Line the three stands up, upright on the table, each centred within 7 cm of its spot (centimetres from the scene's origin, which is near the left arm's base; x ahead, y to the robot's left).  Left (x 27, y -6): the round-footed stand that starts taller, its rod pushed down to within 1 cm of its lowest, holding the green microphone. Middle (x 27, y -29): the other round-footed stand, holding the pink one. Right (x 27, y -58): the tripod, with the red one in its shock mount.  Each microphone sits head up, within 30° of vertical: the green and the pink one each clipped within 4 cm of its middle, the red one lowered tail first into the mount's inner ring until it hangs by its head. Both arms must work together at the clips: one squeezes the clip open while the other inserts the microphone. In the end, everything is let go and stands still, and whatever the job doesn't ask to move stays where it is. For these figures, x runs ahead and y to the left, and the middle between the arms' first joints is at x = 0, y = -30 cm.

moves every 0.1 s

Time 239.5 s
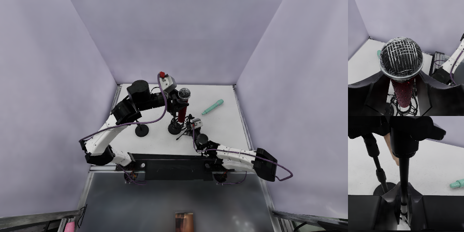C559 R525689355465501594594498535009 L515612339596503528528498404039

L501517504496500505490
L501515504497500504490
L502514504497500503490
L501513504497500503490
L501511504498500503490
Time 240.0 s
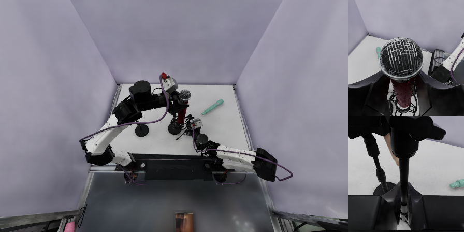C559 R525689355465501594594498535009 L516615340596506528528497404039

L500508503
L500507503
L500507503
L501507502
L501507501
L501506501
L501505502
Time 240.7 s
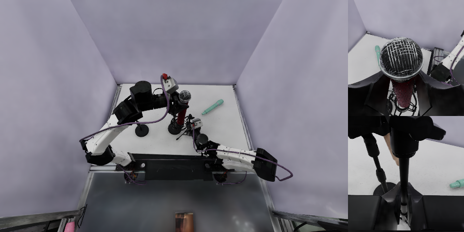C559 R525689355465501594594498535009 L516616339596507527527497404039

L500502502
L501501502
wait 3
L501498501
L501495501
L500491501
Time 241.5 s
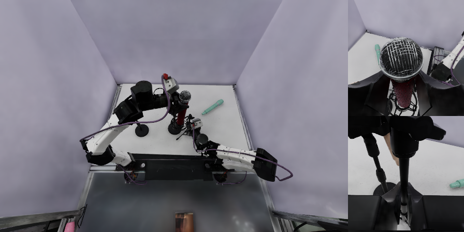C559 R525689355465501594594498535009 L516617340596509527527496404039

L499487501501500498490
L498490500
L497493499502500497490
L496494498502500497490
L497497498502500497490
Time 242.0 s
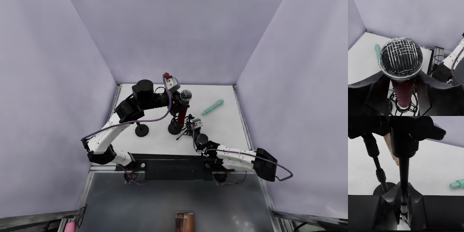C559 R525689355466501594594498534009 L517617341596509527527496404039

L496495498502500497490
L496495498502500497490
L497495499
L498496499
L497495499
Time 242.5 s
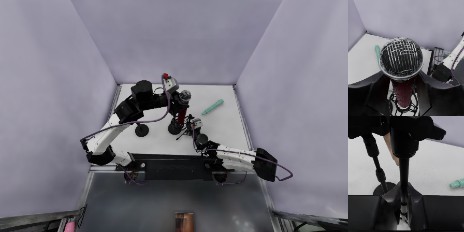C559 R525689355466501594594498534009 L516617340596508526527496404039

L498496499
L498496499
L498496500
L499496500
L499497500
L499497500
L499497500
L499497500
L499497500
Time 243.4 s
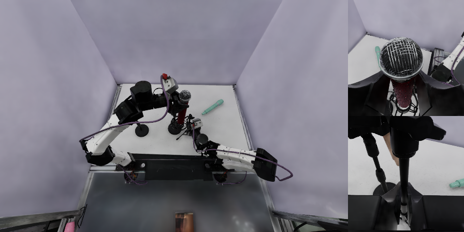C559 R525689355466501594594498534009 L516616340596507527527497404039

L499498500
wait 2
L498499499
L497500499
L497501499
L497501499
L498503499
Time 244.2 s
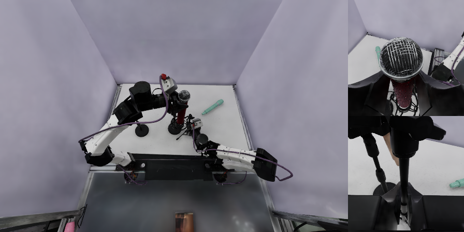C559 R525689355466501594594498534009 L515616340596506527527497404039

L499505499
L499507499
L499508499
L501508499
L501511500
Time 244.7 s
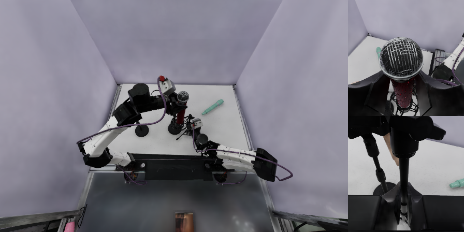C559 R525689355466501594594498534009 L514618340596504527528498404039

L502513500
L502510499
L501507499
L501508499
L502510499
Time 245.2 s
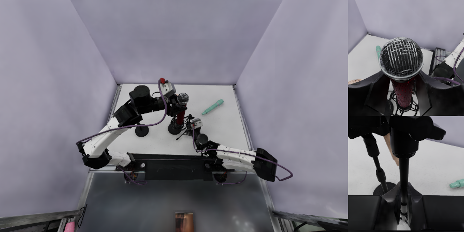C559 R525689355466501594594498534009 L514620340596505527528498404039

L503511499500500502490
L503513499
L504513499499500503490
L503512500499500503490
L503511501499500503490
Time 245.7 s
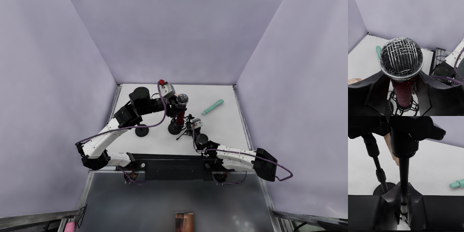C559 R525689355465501594594498535009 L514621340596504528528498404039

L504511501499500503490
L504511501499500503490
L504510501499500503490
L504510501499500503490
L503510501499500503490
L503509501499500503490
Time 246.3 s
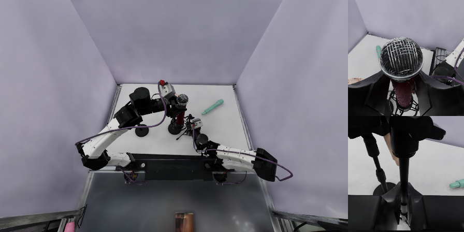C559 R525689355466501594594498534009 L514622340596504528528498404039

L503508501
L503507500
L502507501
L502507501
L502506501
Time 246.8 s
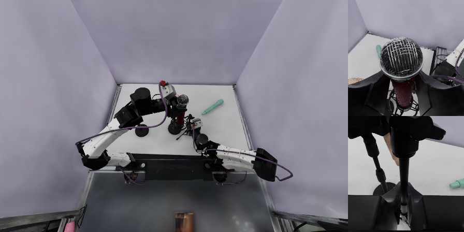C559 R525689355466501594594498534009 L514623340596505528528498404039

L501505501
L501505501
L501504500
L501504500
L500504500
L500500500500500500490
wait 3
L500503500499500501490
L500507500498500502490
L501515500497500504490
L501523500495500507490
L501531500494500507490
L500538500494500508490
L499545499494500507490
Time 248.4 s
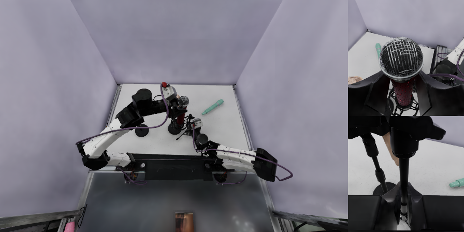C559 R525689355466501594594499534009 L515627340596507528528498404039

L498547499495500505490
L498549499496500504490
L498549499497500502490
L498549498497500501490
L497544498
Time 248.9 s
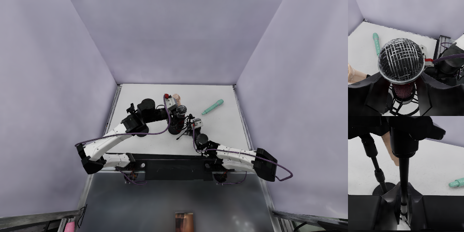C559 R525689355467501594594499533009 L514646340595512527528498404039

L498534497500500497490
L498522497501500494490
R498500499 L498511497502500492490
L499503497503500491490
L500501497501501493490
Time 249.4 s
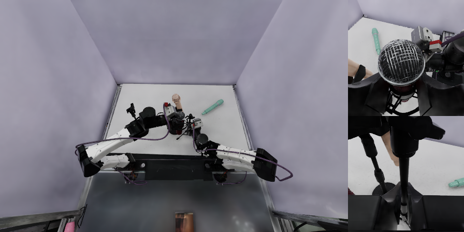C559 R525689355467501594594499533009 L513656340595510528529499404039

L500500497500501495490
L501499497499501497514
L500499498
L500498498498501498508
L500499498
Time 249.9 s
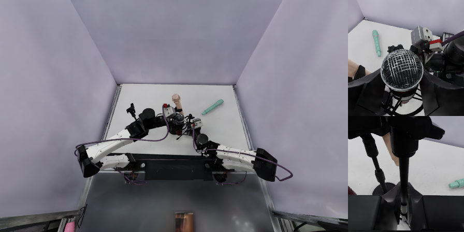C559 R525689355466501594594498534009 L513657339596507528528500404051

L500496498
L500497499498500498504
L500496499498500498528
L500495498498500498528
L500494499499500498518
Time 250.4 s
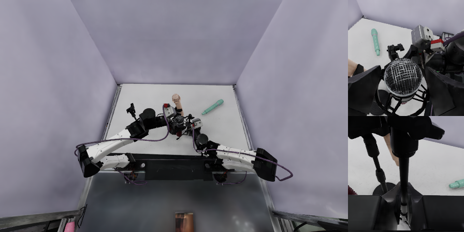C559 R525689355466501594594498534009 L513658339596508528528498404078

L500491499
L500490499
L499490499
L499490499
L499490499
L499490499
L499490499
L499491499
L499491499
L499491499
L500491499
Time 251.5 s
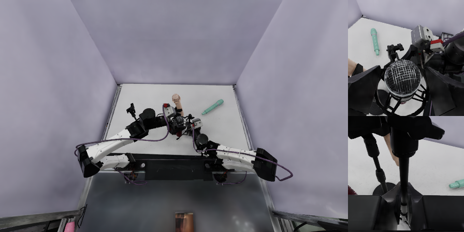C559 R525689355466501594594498534009 L513658339596508528529497404078

L500492500
L501494500
L501495500
L501495500
L501496500
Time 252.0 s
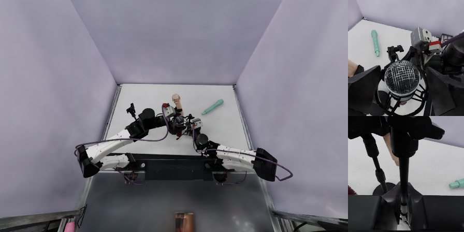C559 R525689355466501594594498534009 L513656339596507528529498404078

L500497500
hold
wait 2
L494501498
L489500496
L475500492
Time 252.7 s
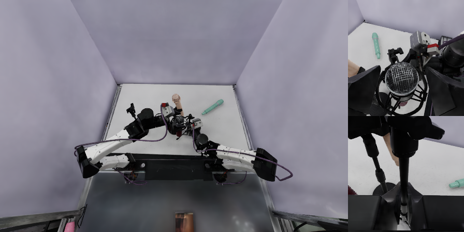C559 R525689355466501594594498534009 L513655339596505528528499404078

L463503489498500502500
L451510489496496504500
L446520491494492507500
L441536497490482508500
L438547505488474509500
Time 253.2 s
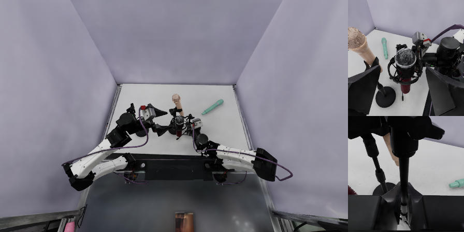C559 R525689355466501594594498534009 L495644333594496534534502406078

L435565519487464509500
L432574533488457510500
L432583542490453511500
L429584546492451511500
L435578545494453511500
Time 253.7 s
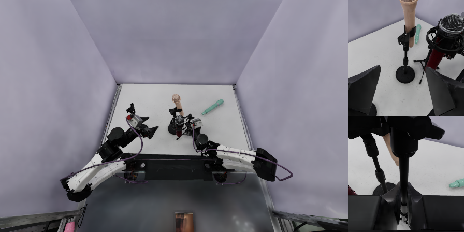C559 R525689355466501594594498534009 L469662339567500574574498433078

L438570542495455510500
L463536535494466508500
L485507529494475505500
L501474521493484506500
L509453514493491507500
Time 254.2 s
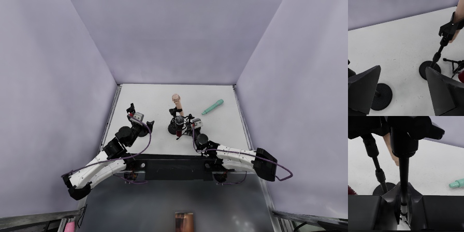C559 R525689355466501594594498534009 L461667349540509591591501460078

L493441504496490512500
L475445497498487519500
L463458493499480521500
L457466493500475522500
L451498500499470515500
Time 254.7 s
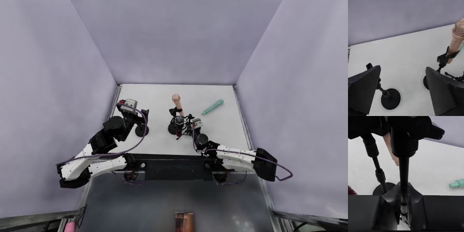C559 R525689355466501594594498534009 L456637347527505596596505473078

L446526507499467509500
L446563513496469504500
L450579515496473499500
L459573513498479494500
L470561512499485492500
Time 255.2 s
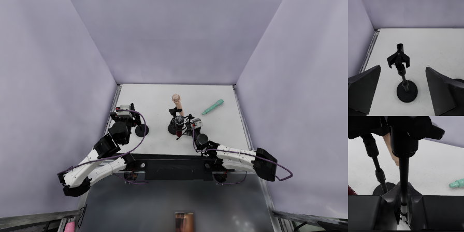C559 R525689355466501594594498534009 L437656349493507600600505506078

L486541509500492493500
L497530509498497497500
L503521507
L504517505497501501500
L503518504496500502500
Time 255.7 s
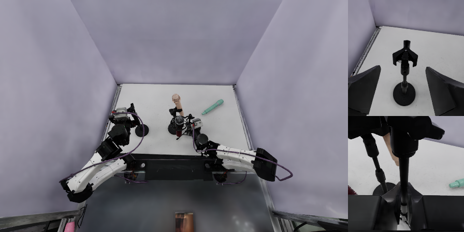C559 R525689355466501594594498534009 L434660351489504599599497511078

L502520504495500503500
L501520504495500504500
L501520504495500504500
L501518503495499504500
L501512502497500503500
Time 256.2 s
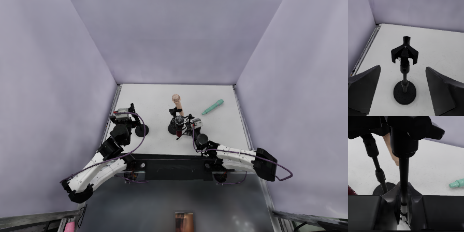C559 R525689355466501594594498534009 L434663352489506599599499511078

L501506501498500502500
L500505500
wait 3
R500496500 L499501501
R500491500 L499501502499501501500
R500480500 L499502505499503501500
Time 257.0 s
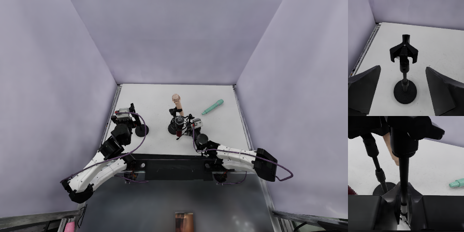C559 R525689355466501594594498534009 L435665352489507599599500511078

R499469501 L498503508499504501500
R500460501 L499504511499506501500
R501452502503501504492 L502504514500508501500
R513451505505505507492 L505501520501508500500
R524451509507509511492 L507498525502508500500
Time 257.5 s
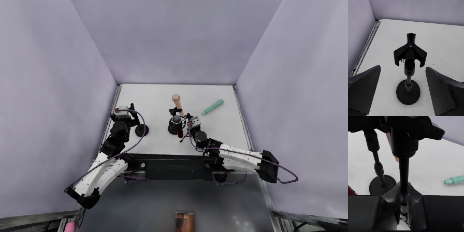C559 R526687354465512593593489536009 L431668357490512599600501510078

R546454516509518513492 L509495526503507500500
R561457521510525514492 L508493525504506500500
R572461525511532513492 L507490517506505499500
R579467525511537512492 L505487511507504499500
R581473524511538510492 L504486505507503499500
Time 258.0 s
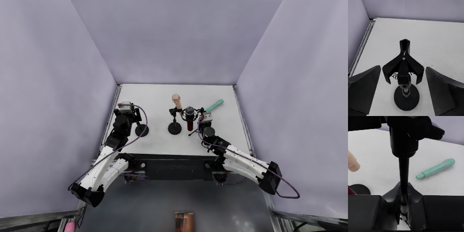C559 R546684360490510599599490511009 L433671364494515599600502506078

R582477522511538509492 L503487503506502500500
R572481518512533509492 L501487502505501500500
R561483515513529509492 L500488502505501500500
R537491511514519509492 L500489501504501500500
R520495508515512509492 L500491501503500500500
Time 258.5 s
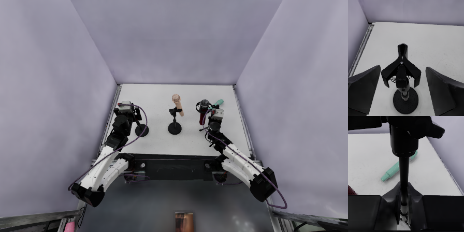C559 R572688366529509595595490472010 L434669365496511599600501504078

R510499504514507507492 L499494500
R506504502511505506492 L499496499
R504503502508503504492 L499497499
R503504502506503503492 L499497499
R503504500504502503540
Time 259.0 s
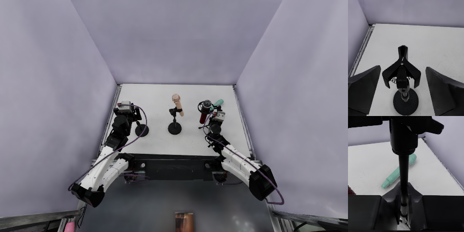C559 R573689367532502595595496468011 L434668365496510599600501504078

R504504499503502503540
R503503499502502502540
R502496501504502503510
R501493497504502503506
R500492493504502504500
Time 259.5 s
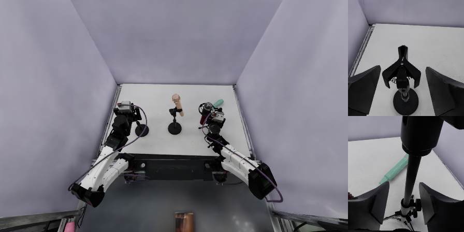C559 R574692367532504595595494468054 L434668365496510599600501504078

R496489481505502504500
R493488471504502504500
R497490467503503503515
R508494469501505502515
R522500475499507501511 L500502500
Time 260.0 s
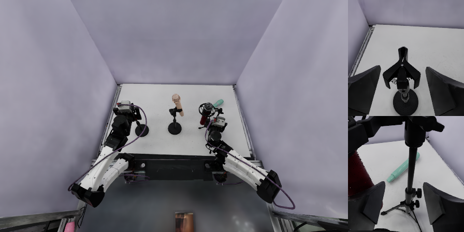C559 R571686357528500596596499472069 L434667365496509599600501504078

R529503480498507501500 L500502500
R533506483496505501500 L500502500
R535507484495504502500 L500502500
R532508487494501502500
R526506490494498503500
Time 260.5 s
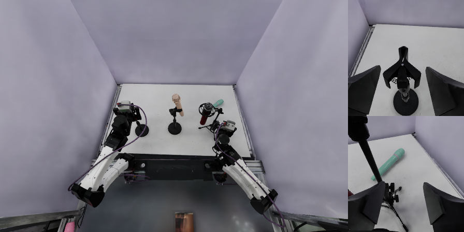C559 R584688351537503593593500463069 L434668365496510599600501504078

R518503495495496504500
R511497498497495505500
R505494501498494506500
R502491503500494506500
R503488504501495506500
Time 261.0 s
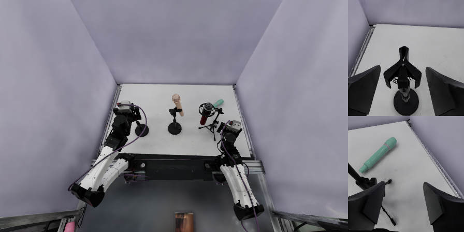C559 R592693349537514592593499463069 L433668365495510599600501505078

R504487506502495506500
R507487510501495507500
R509486514500496508500
R512487523497495510500
R512487530495495512500
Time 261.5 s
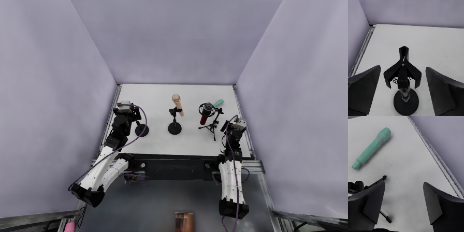C559 R599697351537529588592503461069 L433668365495510599600501505078

R514486540494495514500
R516483547495496514500
R517480556494498516500
R519480562493500516500
R519484568490503519500
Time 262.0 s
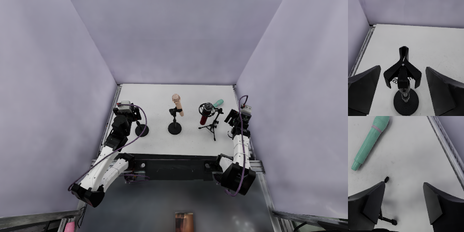C559 R606700365527555579591513460069 L433668365495510599600501505078

R518494570486506522500
R509504570482508525500
R503512570479510527500
R488523566477512529500
R476531562476513530500
